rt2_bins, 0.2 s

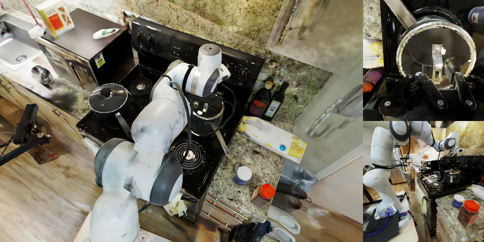R 730 -86 208, 17 -3 -99, 1 100 -3, 44. Camera 73 -178 990, 53 19 -82, 32 -95 -1

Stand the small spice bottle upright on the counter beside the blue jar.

0 128 128 129 128 128 128 127
